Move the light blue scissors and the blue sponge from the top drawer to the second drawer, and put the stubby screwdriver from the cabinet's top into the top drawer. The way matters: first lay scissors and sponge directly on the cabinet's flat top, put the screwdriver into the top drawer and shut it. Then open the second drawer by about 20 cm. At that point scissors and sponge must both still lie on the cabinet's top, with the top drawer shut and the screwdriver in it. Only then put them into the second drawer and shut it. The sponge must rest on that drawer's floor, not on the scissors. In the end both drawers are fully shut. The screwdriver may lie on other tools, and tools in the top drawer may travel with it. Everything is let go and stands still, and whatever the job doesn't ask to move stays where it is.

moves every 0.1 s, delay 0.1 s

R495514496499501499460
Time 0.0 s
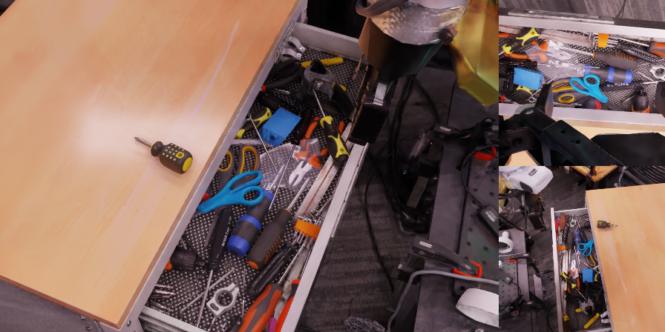C556 R534639363490599510468507405083e654540349

R490527493498501498460
R487533491498502498460
R483540487497502498460
R480543485497503498467
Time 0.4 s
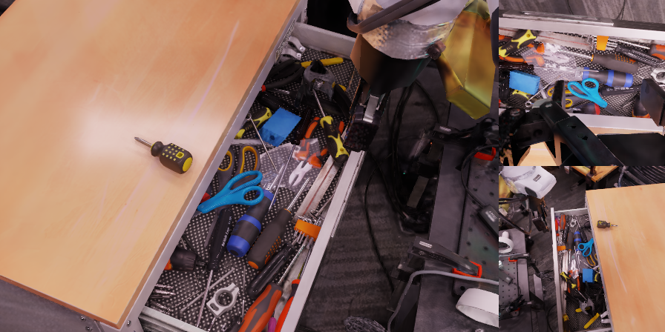C556 R532646362492599509468506405055e648538351

R479546485497503497475
R483536488497503498485
R482536489497503497493
R479536489497503498500
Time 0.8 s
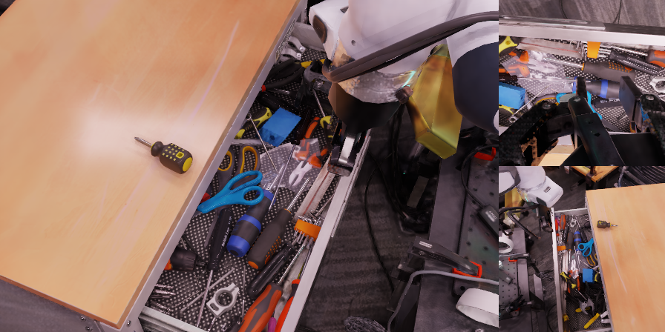C556 R529657359494600507467505406030e637535353

R476539488497503498500
R479531490497503498500
R478534491498503497500
R476536491498503498500
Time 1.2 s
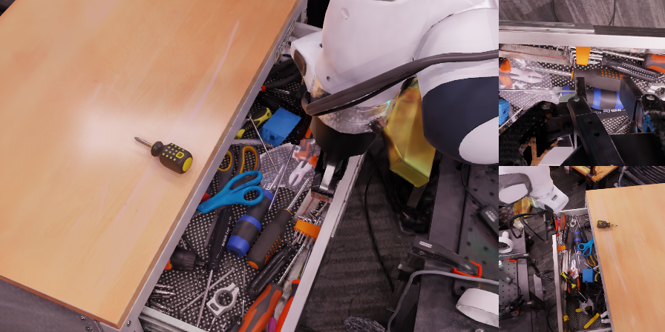C556 R525668355496600504465502406031e622534356

R474541490498503498500
R479534491498502498500
R480537491498502498500
R480539491498502498500
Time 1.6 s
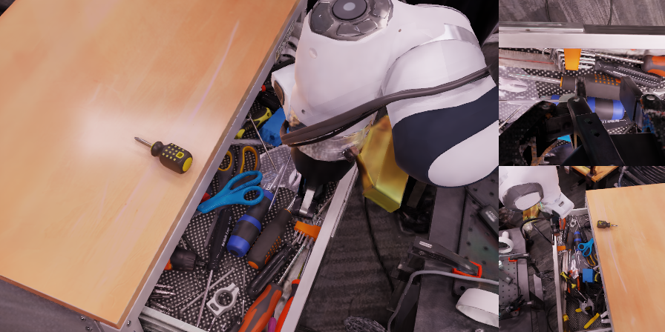C556 R521679353499600502463501407031e607535359

R481540491498502498500
R485545492
R489549494
R492537497
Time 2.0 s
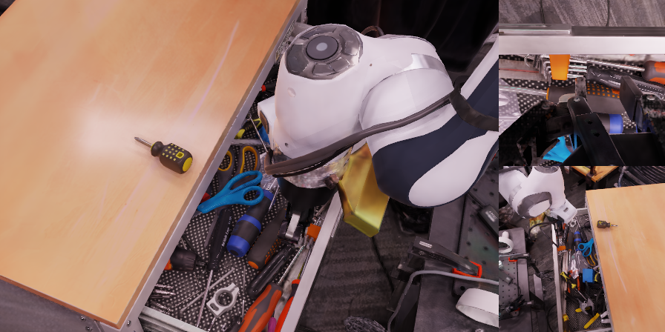C556 R519689350500600501463501407031e596538363

R499526496
R504515494
R508506493
R512501493
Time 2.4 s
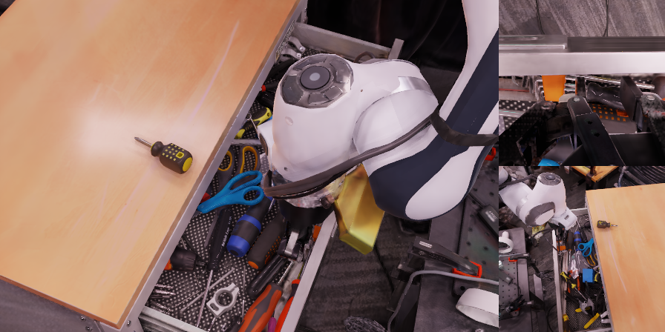C556 R520698349502600499462500408031e587542365

R516499494
R519497495
R530497492
R541497488
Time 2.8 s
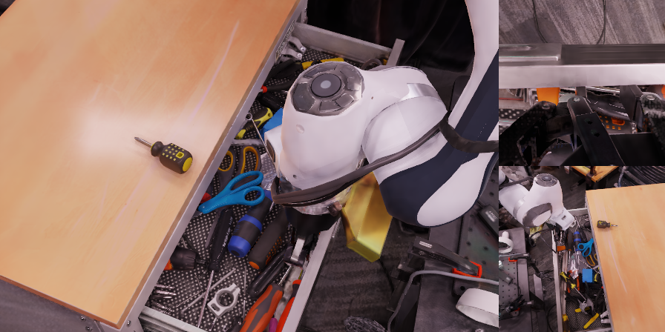C556 R522698347500600499462499408031e588542364

R550497485
R555497482
R551497484
R545497486
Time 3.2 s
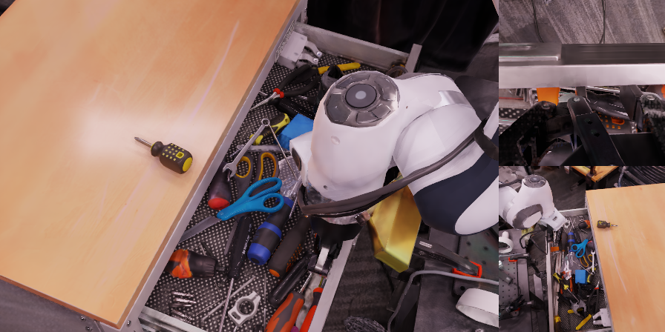C556 R532698343500600499462499407031e592540362

R537496490
R530496492
R514495498
R500495504
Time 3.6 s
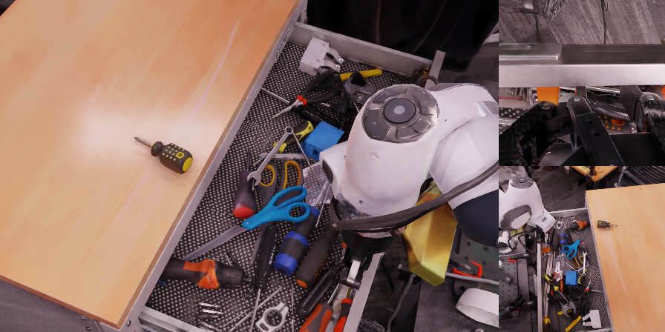C556 R538698340501600499462500407031e595539360

R490488507501498501500
R482481510501495501500
R472473515501488501500
R467468519501483501500
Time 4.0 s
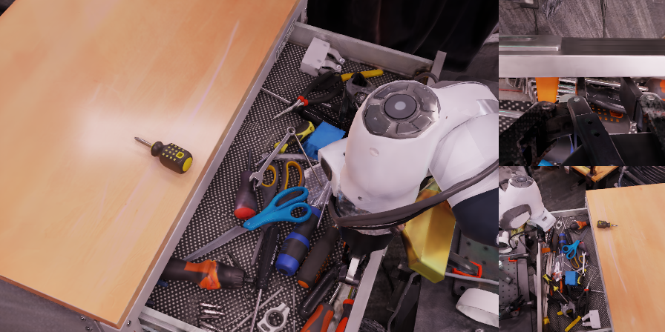C556 R536697341500600499465499406031e597538360

R463474521501478502500
R463482523501476502500
R464491524501475501500
R463497525501474501500
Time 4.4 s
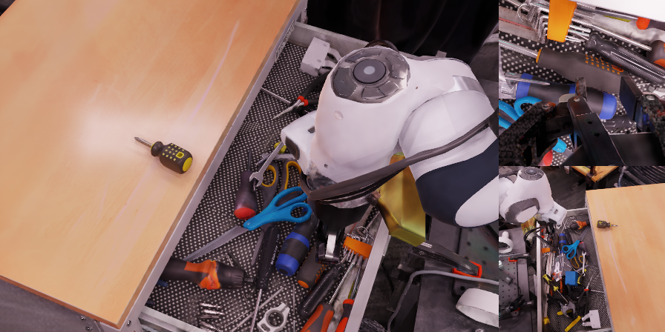C556 R526690346497600500484499401031e599537361

R461502526501473501500
R460505526500473500500
R471506520500480499500
R472505518500482499500
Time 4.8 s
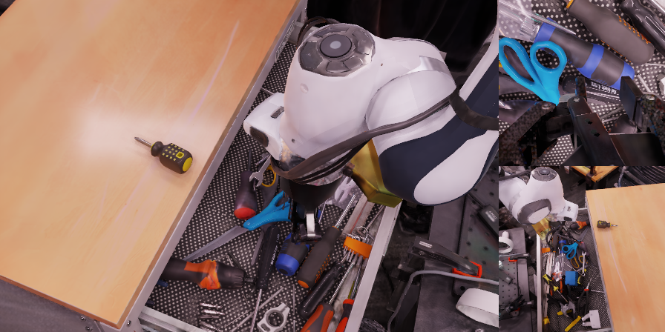C556 R515690354494600499512499401031e594539365

R475504516501483500500
R475503516501483500500
R480502514501487500500
R482502513501488499500
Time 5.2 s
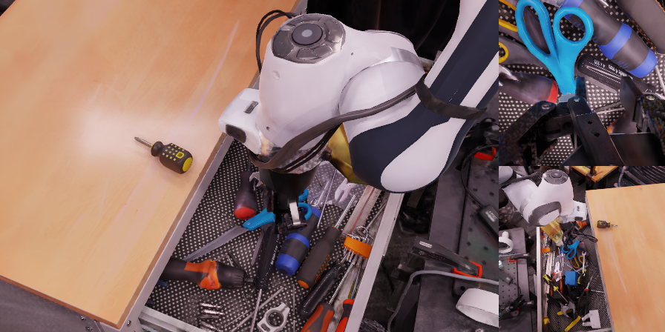C556 R509691358493600498526500403031e590541368

R485502512501490499500
R486501511501490499500
R487501511501491499500
R487500511501492499500
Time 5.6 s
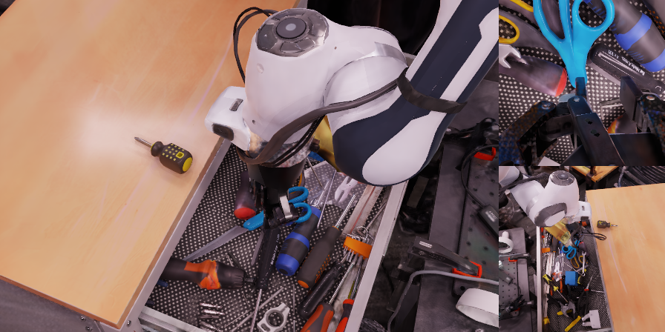C556 R506691359493600497534500406031e588542370

R487500511501492500500
R487500511501492500500
R490500509501494500500
R493500507501496499500
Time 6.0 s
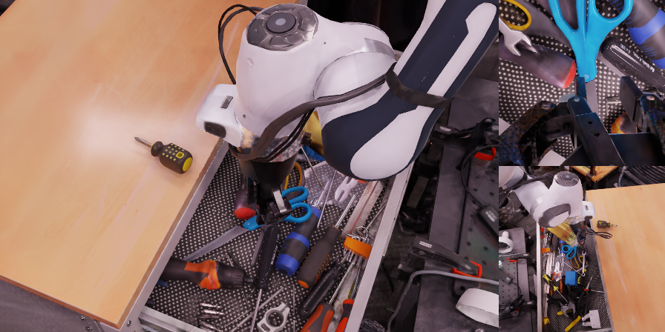C556 R504691361493600497539500408031e586543371

R495500506501497499500
R496499505501497499500
R497499505
R497499505
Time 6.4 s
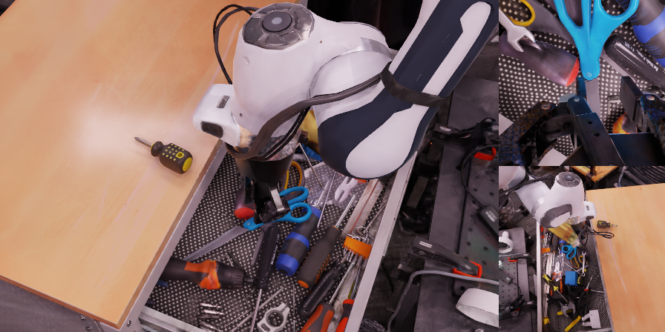C556 R503692361493600497540500408031e586544371

R497499505
R498500503
hold
hold
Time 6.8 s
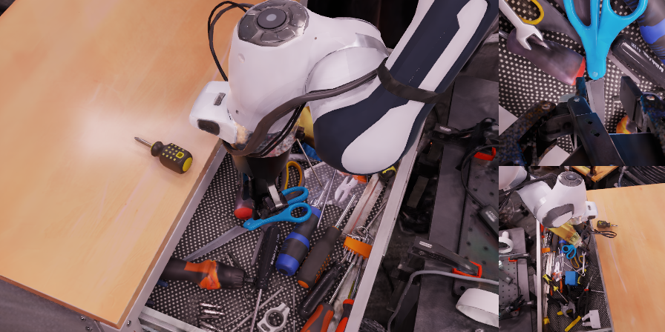C556 R502691363493600498542500409031e585544372

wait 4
R493507495499500502500
R486516491498501503500
R479524487497501505500
R473531484496502507500
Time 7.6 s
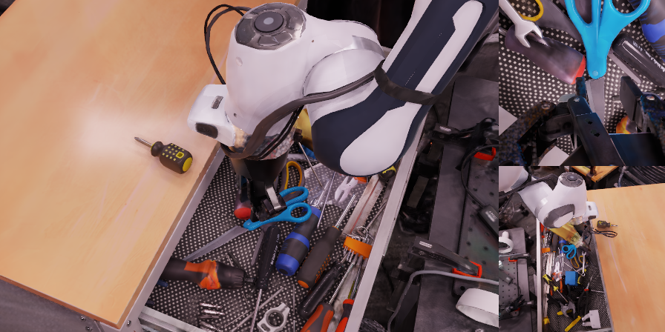C556 R501693362493600497543500410031e583545373

R478534487497502506500
R485535492498502504500
R491528496499502503500
R493520498500503502500
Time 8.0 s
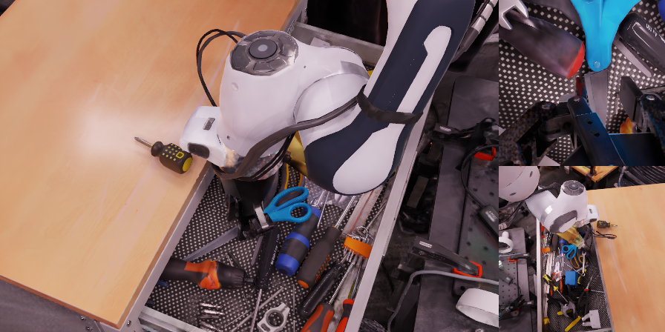C556 R497702359489599494543499410031e576551375

R493512499500503502500
R494507499501503502500
R494503499501502503470
R495501499501502503470
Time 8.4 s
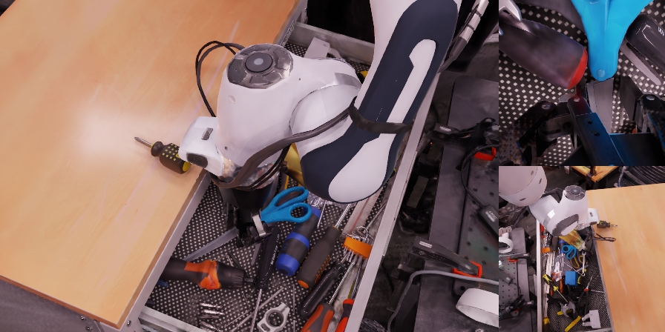C556 R496706359490599494543499410029e572554375

R496501499500502503472
R497501499500503502480
R497501499500503502480
R498501499500502502480
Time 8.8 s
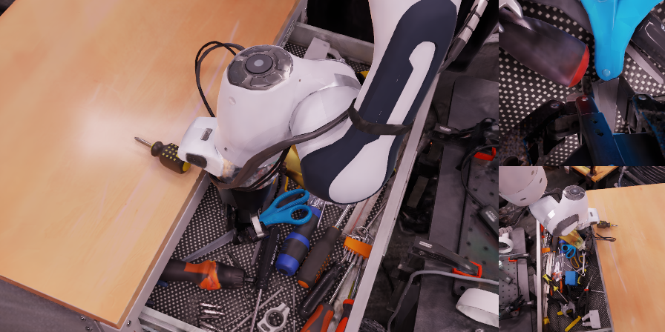C556 R495706359489599494542500409020e572554375

hold
hold
hold
R502501500
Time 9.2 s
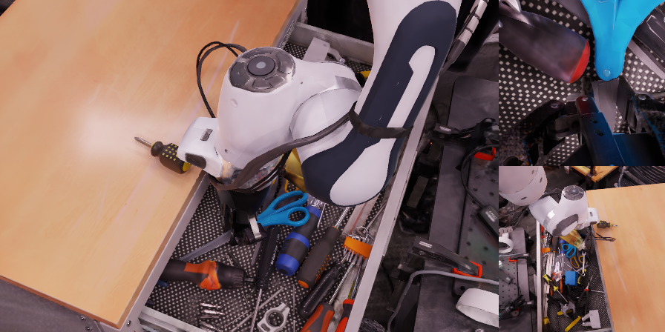C556 R494706359487599494541500409020e572554374

R505490501
R507479503
R520468509
R533459515
R536441517502500496490
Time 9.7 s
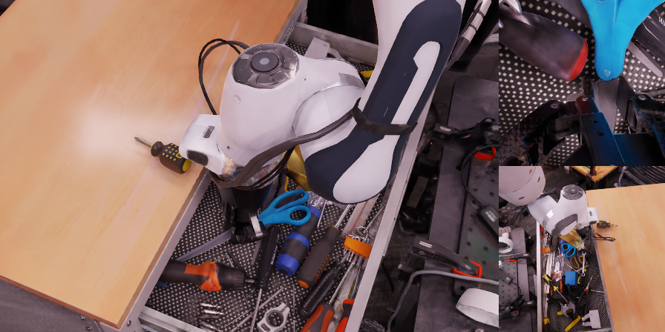C556 R496703359486599494540500409020e576551374

R535427517504499492490
R528417513506498490490
R522412509507498489490
R518434505505498491490
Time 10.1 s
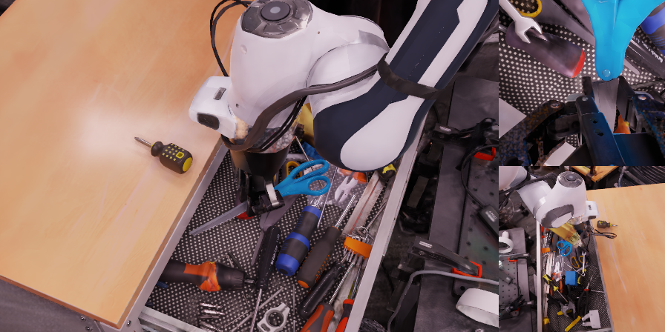C556 R502684363493600497539500408020e589542371

R514458503503498494490
R511479501500498496490
R510493500499498496490
R509497499498498497490
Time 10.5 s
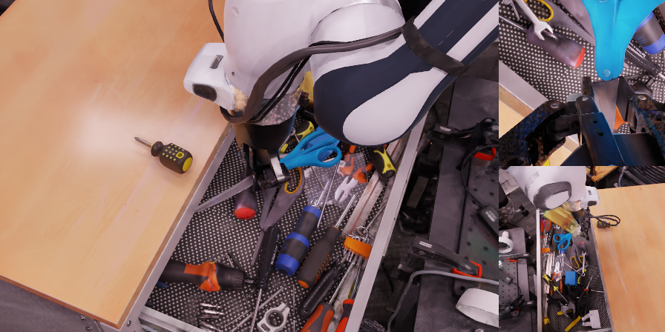C556 R503674364496600501540503408020e598538366

R508496499498498497490
R506496500498498498490
R504495500
R502495500
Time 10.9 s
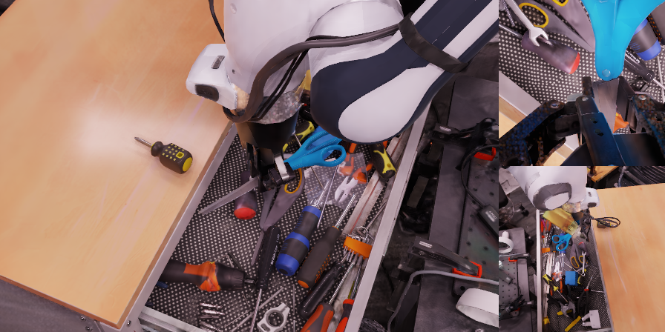C556 R505675363498600499541500409020e599537366

R501495500
R500497500
hold
hold
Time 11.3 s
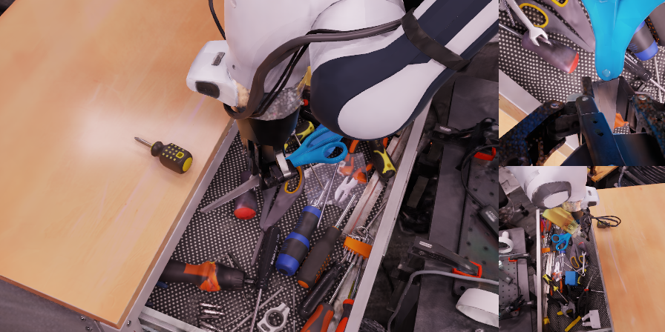C556 R505673363498600499542500409020e600537365

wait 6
R494487509501500503490
R488474517501500506490
R481467527501499508490
R476465534501499508490
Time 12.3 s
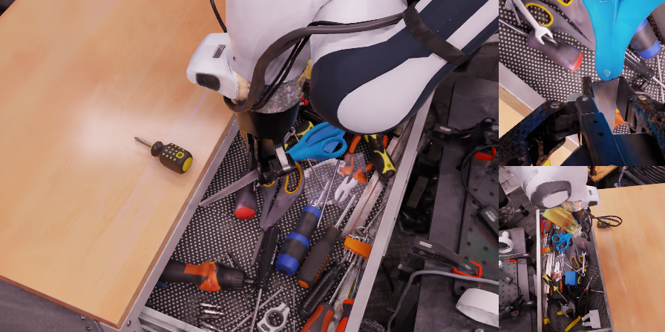C556 R504669367495600499541501409020e602536364

R474467537501499508490
R481478526500499505490
R480488527500499504490
R477495530500499503490
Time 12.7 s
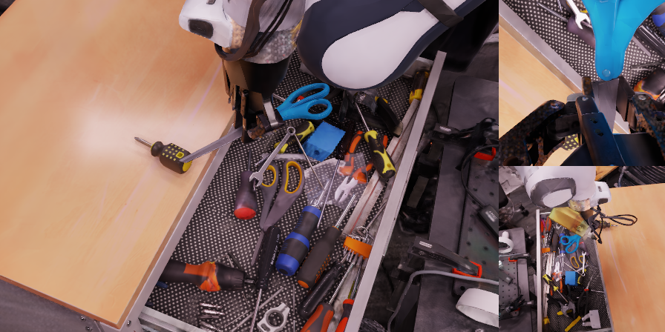C556 R499661377488599501541506409020e605536364

R472498536500499503490
R474500529499498503490
R471504532500498502490
R468506534500498503490
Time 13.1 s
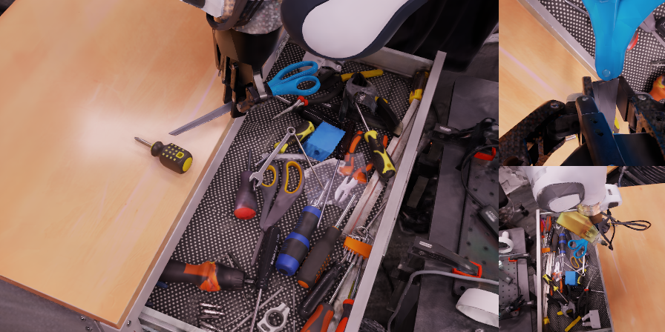C556 R495660386486599501541506409020e603536367

R464506539500498503490
R469506532501498503490
R468507534501498503490
R467507536501498503490
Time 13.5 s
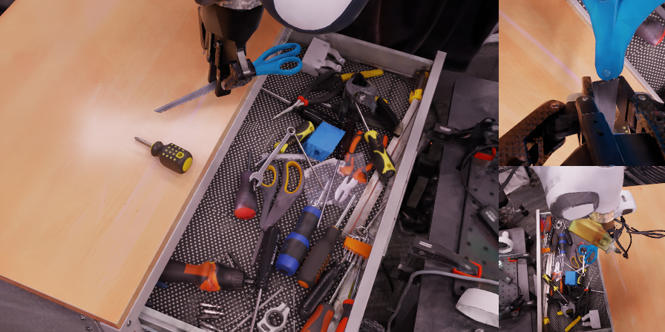C556 R489660395484599500541507409020e599538372

R464506541501498503490
R469506534501498503490
R468508536501498503490
R467508537502498503490
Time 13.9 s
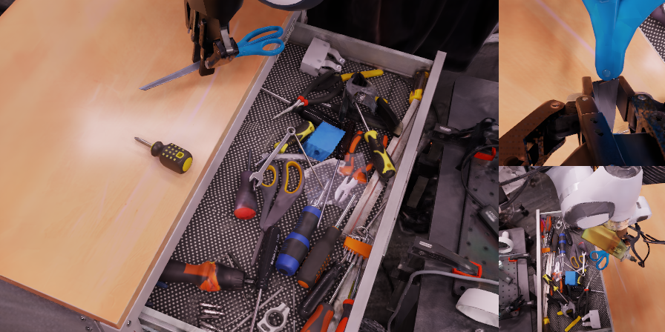C556 R483660405481598500541508409020e594541377

R464508542502498503490
R469507534502498502490
R469509536502498502490
R468510538501498502490
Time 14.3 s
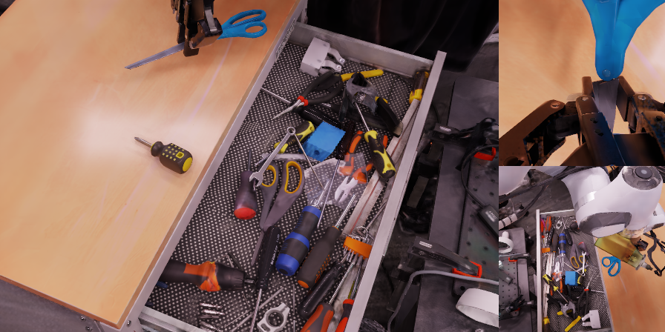C556 R476660415478598500542509410020e590544382

R466510543501498502490
R472510535
R475522531501499501490
R477534527
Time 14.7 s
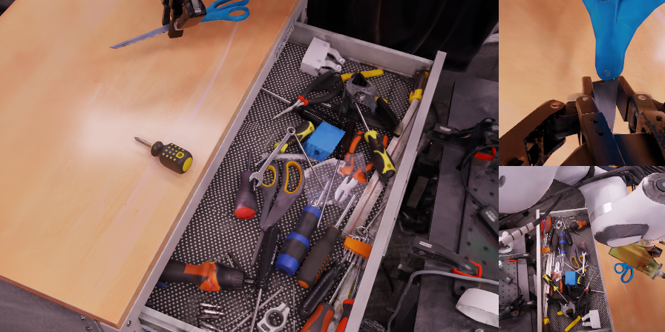C556 R470661425475597500541511410020e586548388

R480534521
R483535516
R485533512503498501490
R488528508503498501490
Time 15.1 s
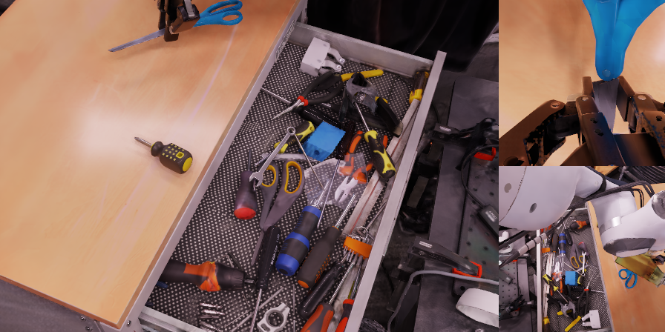C556 R468668428476597499541509409020e582552392

R489523506503498501490
R490517505503499501490
R490513506503499501490
R491510506503499501521
